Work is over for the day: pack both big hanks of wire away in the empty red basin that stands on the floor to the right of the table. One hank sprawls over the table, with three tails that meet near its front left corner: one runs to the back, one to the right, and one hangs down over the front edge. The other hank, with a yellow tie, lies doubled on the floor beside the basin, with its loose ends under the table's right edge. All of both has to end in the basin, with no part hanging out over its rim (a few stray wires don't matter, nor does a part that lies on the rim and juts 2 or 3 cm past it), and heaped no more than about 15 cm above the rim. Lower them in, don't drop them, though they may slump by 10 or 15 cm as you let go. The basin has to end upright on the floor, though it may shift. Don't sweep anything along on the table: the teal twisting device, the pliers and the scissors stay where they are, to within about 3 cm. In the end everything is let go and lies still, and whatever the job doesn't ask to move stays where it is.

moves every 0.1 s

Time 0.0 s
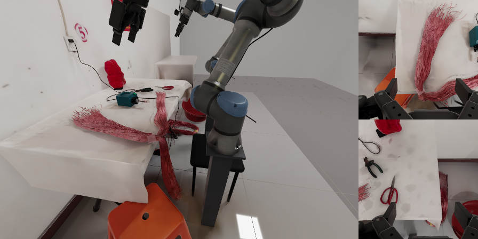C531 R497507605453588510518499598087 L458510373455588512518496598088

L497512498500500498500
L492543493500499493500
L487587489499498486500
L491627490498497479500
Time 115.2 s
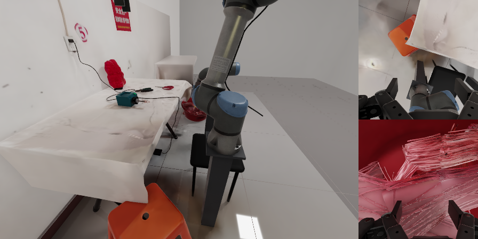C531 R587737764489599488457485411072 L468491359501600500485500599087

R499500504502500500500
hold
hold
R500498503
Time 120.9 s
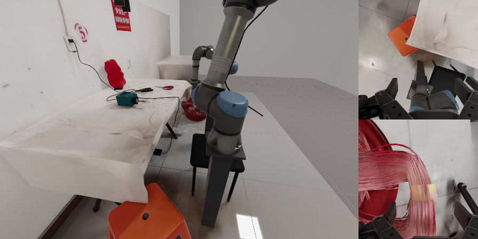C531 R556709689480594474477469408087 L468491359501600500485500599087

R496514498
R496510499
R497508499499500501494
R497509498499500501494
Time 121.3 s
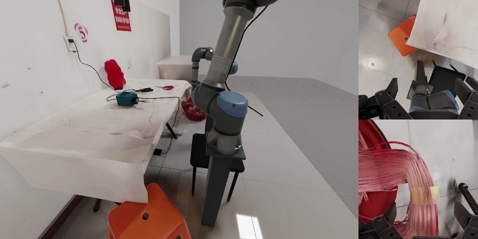C531 R554714688479594473478469408084 L468491359501600500485500599087

R497511497499500500494
R498510497
R498507499
R499506499
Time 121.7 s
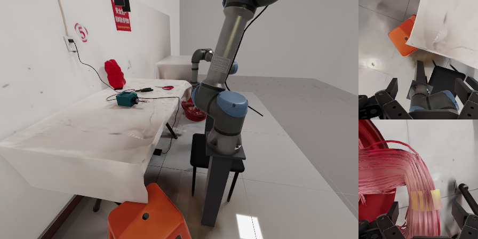C531 R554717687480594473478468408081 L468491359501600500485500599087

R498506499
R498507498
R498507499
R499506499
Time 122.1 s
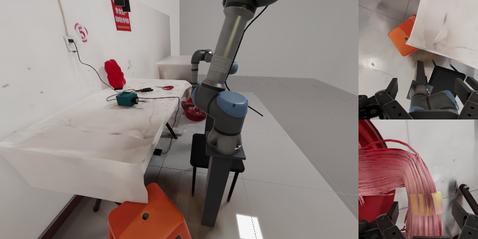C531 R553719686480594473477468408081 L468491359501600500485500599087

R498505499
R498504499
R498504499
R499503500
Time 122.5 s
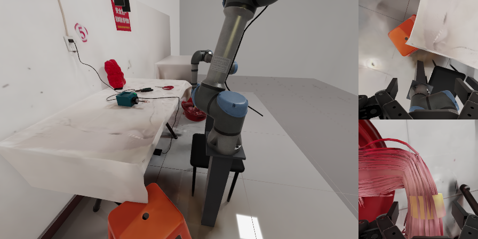C531 R553720686480594473477468408081 L468491359501600500485500599087

R499503500500500501495
R499503500501500501495
R499503499501500500495
R499503499
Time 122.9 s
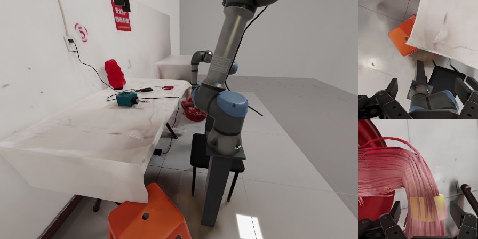C531 R553721686479594474478469408076 L468491359501600500485500599087

R499503499
R500504499
R499503500
R499503500
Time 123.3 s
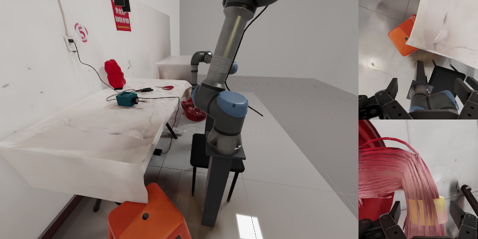C531 R553722685480594473478469408076 L468491359501600500485500599087

R499503500
R499503500
R499503500
hold
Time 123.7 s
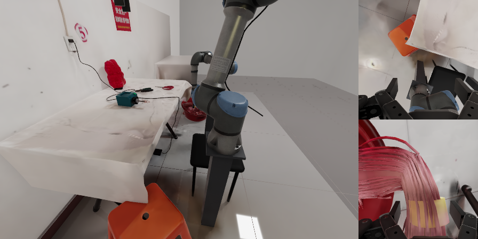C531 R552723685480594473478469408076 L468491359501600500485500599087

hold
hold
hold
R500500500500500500460
R500500500500500500460
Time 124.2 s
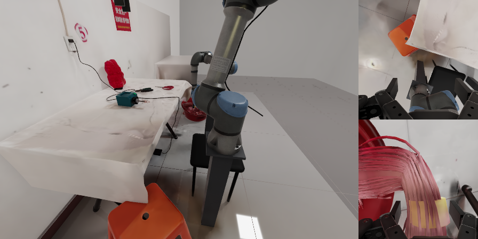C531 R552723685480594473478469408066 L468491359501600500485500599087

R500500500500500500460
R500500499499500500460
R500500499499500500460
R500500499499500500460
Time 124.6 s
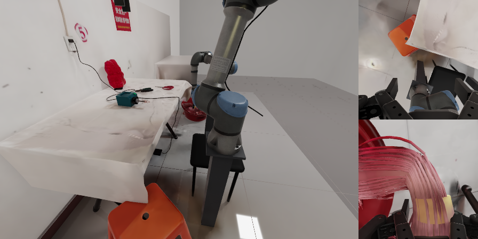C531 R552723685480594473478469408050 L468491359501600500485500599087

R500500499500500501460
hold
hold
hold
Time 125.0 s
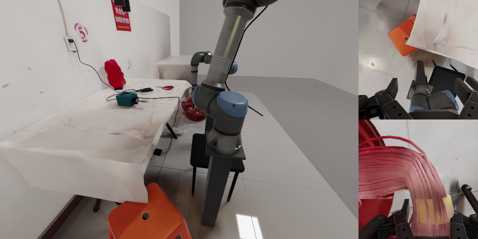C531 R552723685479594473478469408050 L468491359501600500485500599087

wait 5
R503503504501500499490
R505505509502500498490
R507508514503501497490
R506506513502501498490
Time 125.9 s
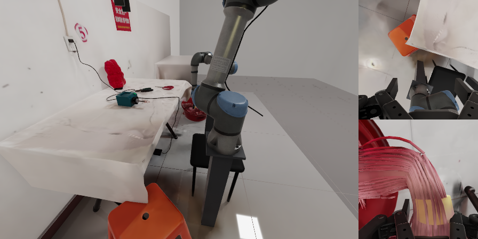C531 R553725687481595474477470407049 L468491359501600500485500599087

R506506515503501498490
R506505515503500498460
R507506517504500497460
R507506518504501498460
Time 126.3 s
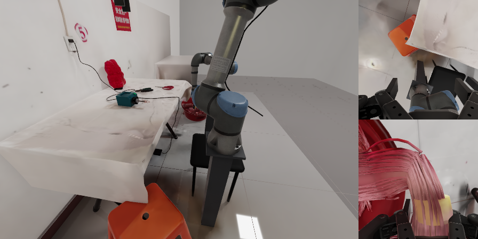C531 R555727691483596477476474407046 L468491359501600500485500599087

R507507518504501498490
R507507519504501498490
R507506519503501497490
R507505518503501498490
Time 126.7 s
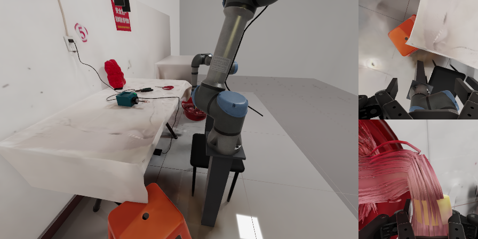C531 R557730697485597481475478406045 L468491359501600500485500599087

R508506517503501498490
R507506517504501498490
R507506519504501497490
R507505519504501497490
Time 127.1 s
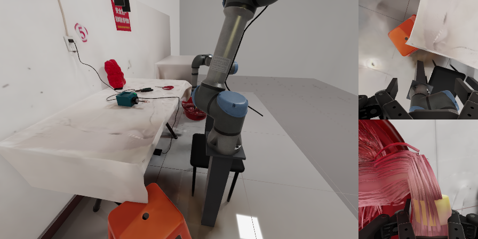C531 R560732702487598485473482405044 L468491359501600500485500599087

R507505519504501498490
R507505517504501498490
R507505517504501498490
R507501513503501498490
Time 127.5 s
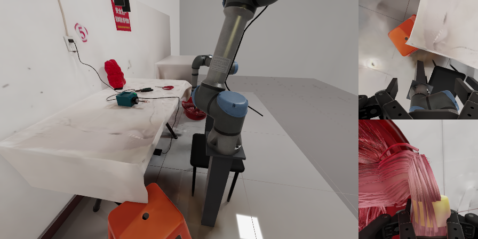C531 R561733705488598487472484405041 L468491359501600500485500599087

R507503517503501497460
R505499509502500498460
R506501512503500498461
R505501511503501499461
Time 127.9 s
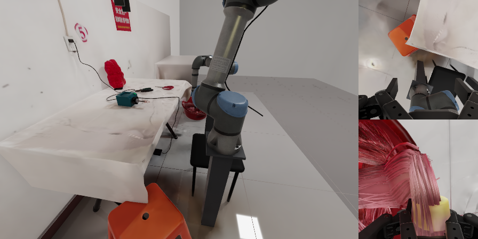C531 R563734710491599491472488405038 L468491359501600500485500599087

R505502511502501499461
R504502510502501498490
R504502509502500498463
R503502508502500499464
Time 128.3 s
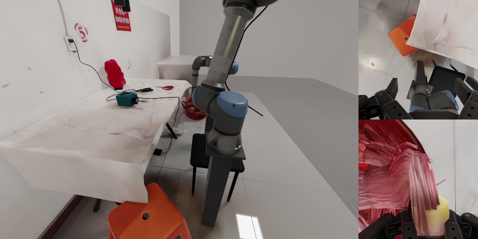C531 R564735712492599492471490405035 L468491359501600500485500599087

R503502508502500499465
R503499505501501499465
R503499506501501499466
R503499504501501499466
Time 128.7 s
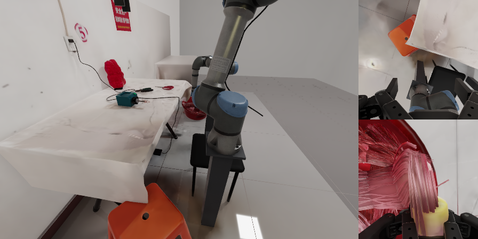C531 R564735713493600493471491405033 L468491359501600500485500599087

R503499506501500499467
R503500507
R502500506
R502500506
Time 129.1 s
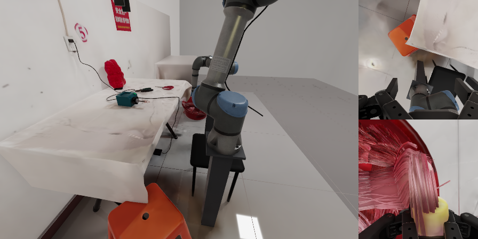C531 R565735714493600494471492405033 L468491359501600500485500599087

R502500505502501500490
R503501506
R503501506
R503501505
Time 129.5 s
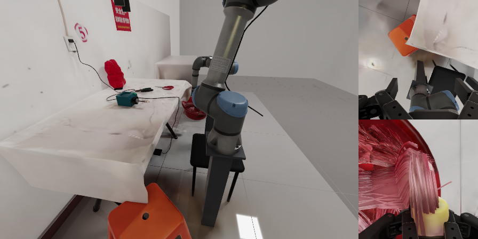C531 R565735716493600495470493405033 L468491359501600500485500599087

R503500505
R502500505501500499490
R503501505
R503501505
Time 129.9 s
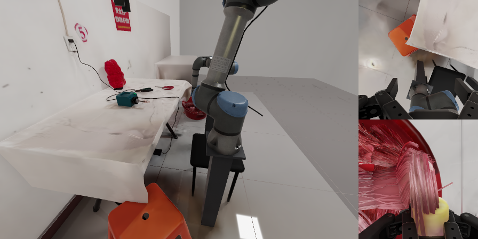C531 R565736716493600495470493405033 L468491359501600500485500599087

R502501505
R502500504
R502500503
R502500502
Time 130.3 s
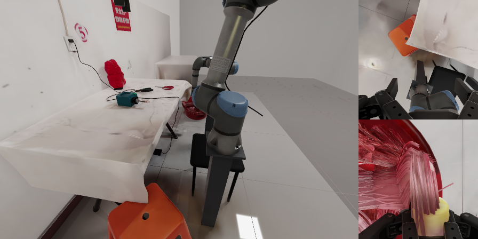C531 R565736717493600495470493405033 L468491359501600500485500599087

R502500502
R502500502
R502500502
R502500502
R502500502
R504490507502501498490
R507481512502501498490
R511465520504501498490
R511455526504500499490
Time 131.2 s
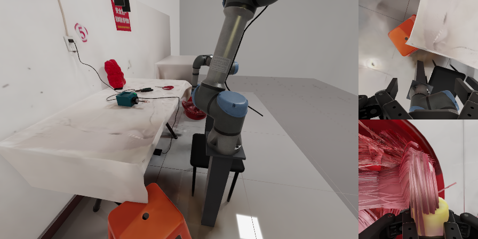C531 R567731719495600497470495405032 L468491359501600500485500599087

R514445532505500499490
R515442535505500498490
R516440537505501498490
R516440537505501498490
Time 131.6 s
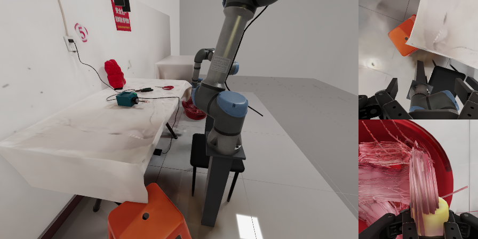C531 R573710731497600502469501405032 L468491359501600500485500599087

R516441539505500499490
R517442539505500499490
R517444541506500498490
R517444543506500498490
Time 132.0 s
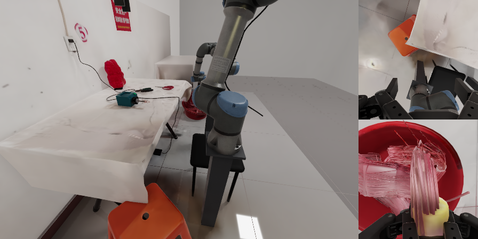C531 R578693742498600507469505405032 L468491359501600500485500599087

R518446547507500498490
R518448549507500498490
R519452552508501498490
R519454553508500497490
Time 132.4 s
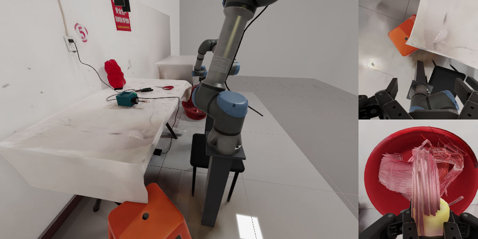C531 R584674760500599515470515406031 L468491359501600500485500599087

R520457555509500497490
R520458557509500497490
R516470543507500498490
R511480529505500499490
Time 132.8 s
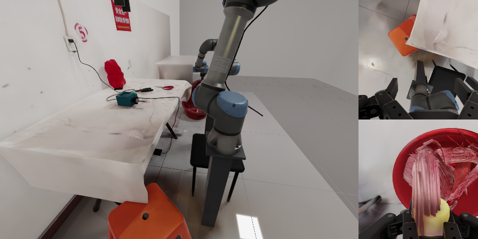C531 R590662776503597524470524407031 L468491359501600500485500599087

R507491515503500499490
R506490517503501499490
R506490517503501499490
R506490516503500499490
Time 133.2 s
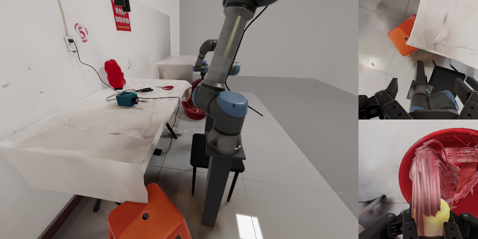C531 R591659781504596527471526408031 L468491359501600500485500599087

R507490516503500499490
R507490516503500498490
R507491517503501498490
R507491517503500499490
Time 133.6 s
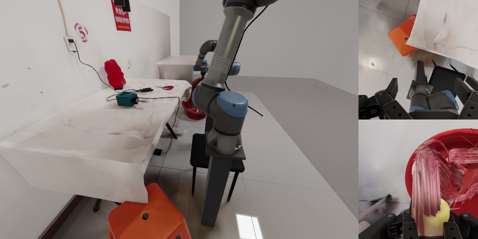C531 R593657786505595529471530409031 L468491359501600500485500599087

R507492517503500499490
R507491517503500499490
R506492517503500499490
R507491517503500499490
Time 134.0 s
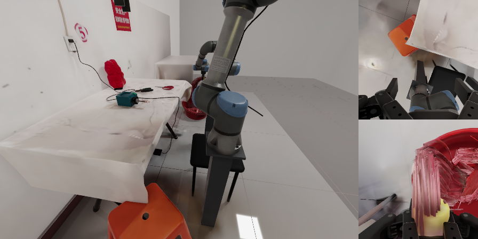C531 R595654793506594533472533410031 L468491359501600500485500599087

R507492516503500499490
R506492515503501499490
R506493515503501499490
R506493514503501499490
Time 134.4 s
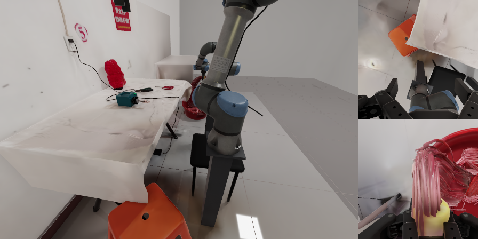C531 R597652797507593536472536411031 L468491359501600500485500599087

R506494513503500499490
R505494511
R504494511503500499490
R504494510
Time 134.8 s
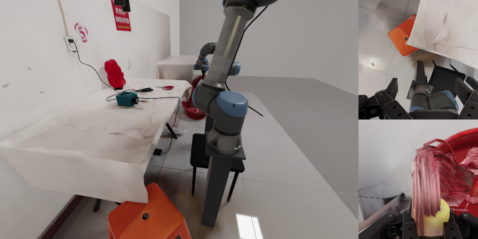C531 R598651801507592538472538412031 L468491359501600500485500599087

R504495509
R504495509
R504496507502500499490
R503496507
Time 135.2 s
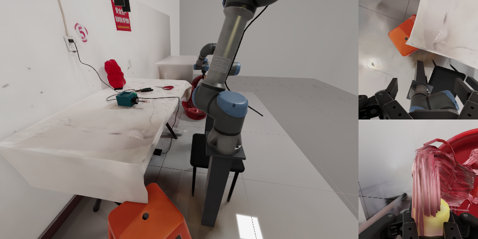C531 R599650803508592539472540412031 L468491359501600500485500599087

R503496506
R502497505
R502497504
R503496505
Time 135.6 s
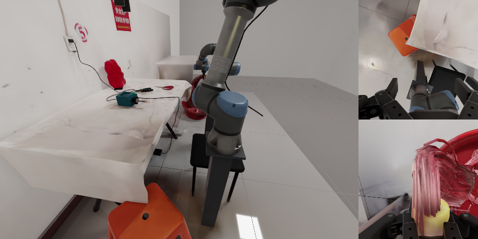C531 R599650804508591540473540413031 L468491359501600500485500599087

R503496505502500499490
R503496505
R502496504
R501497504
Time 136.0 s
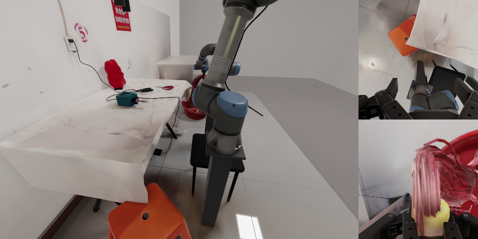C531 R600650805508591541473541413031 L468491359501600500485500599087

R502497504
R502497505
R502497505
R502496505
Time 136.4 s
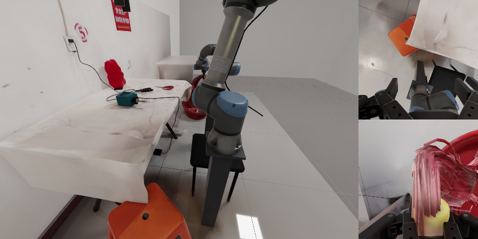C531 R600649806508591541473541413031 L468491359501600500485500599087

R502496504502501500490
R503496504
R503496504
R503497504
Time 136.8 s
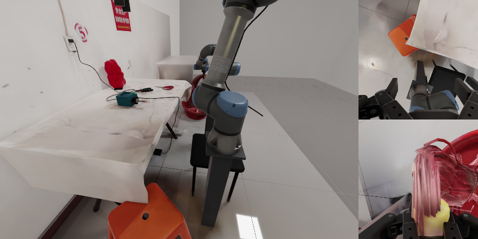C531 R600649807508590542472543414031 L468491359501600500485500599087

R502497503
R502498502
R502497501
R502497502
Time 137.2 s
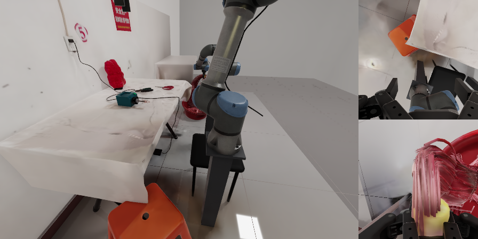C531 R600649807509590542472543414031 L468491359501600500485500599087

R501498502
R501498501
hold
hold
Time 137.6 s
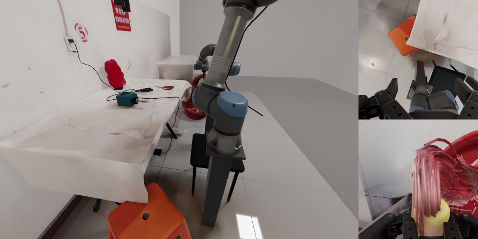C531 R601649808509590542472543414031 L468491359501600500485500599087

hold
hold
R497490499499500500490
R494480498
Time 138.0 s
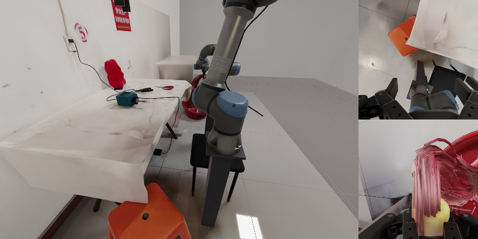C531 R600647807509590542472542414031 L468491359501600500485500599087

R489465494497499501490
R486457492496499502490
R483448485494499502490
R481445482494500502490
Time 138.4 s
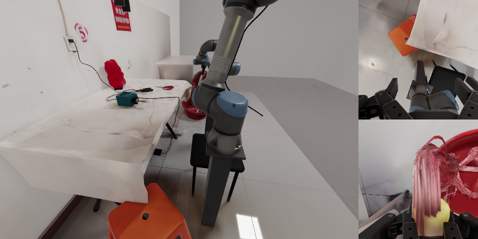C531 R596632803507593536472537411031 L468491359501600500485500599087

R478444474493500502490
R477446472493500503490
R476451466493500503490
R477454464494500503490
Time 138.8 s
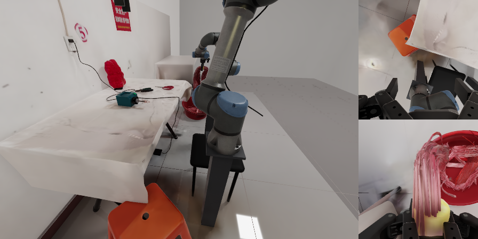C531 R589615793505596528471528408031 L468491359501600500485500599087

R479462465495500503490
R482468468495499502490
R486478477496499502490
R489483482
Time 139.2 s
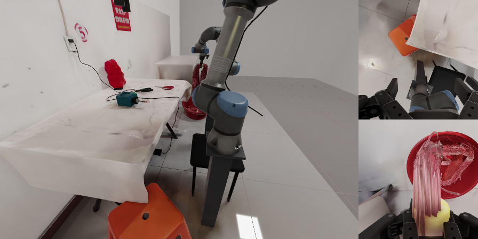C531 R584605782503598522471522407031 L468491359501600500485500599087

R494491492
R496495496
R498497501
R498498501
